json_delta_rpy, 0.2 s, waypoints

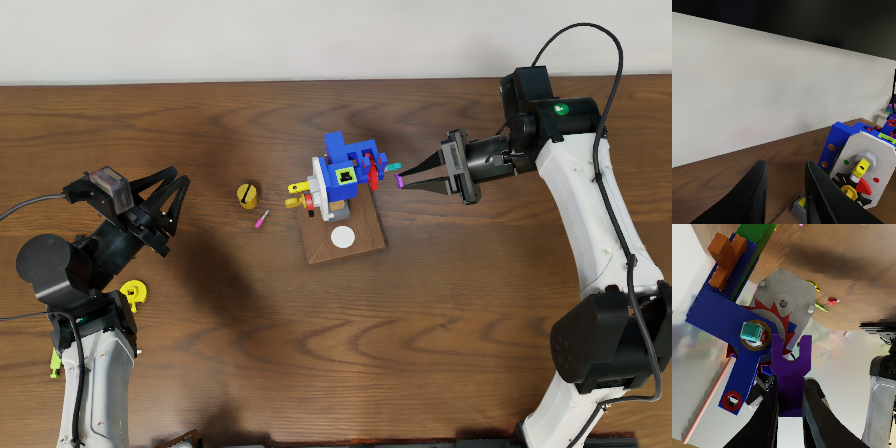R 384 -73 271, 0 89 -46, -86 -23 -45, 14. L 370 246 315, 79 -62 3, -61 -77 18, 21. Camera 50 42 932, 38 -1 -93, -3 -100 0

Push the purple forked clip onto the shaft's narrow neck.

{"right": {"position": {"x": 2.6, "y": 8.9, "z": 32.6}, "rotation": {"roll": 9.5, "pitch": -2.2, "yaw": 1.4}, "grip": 0.00}, "left": {"position": {"x": 0.2, "y": -0.4, "z": 0.1}, "rotation": {"roll": -0.1, "pitch": -0.5, "yaw": -0.1}}}
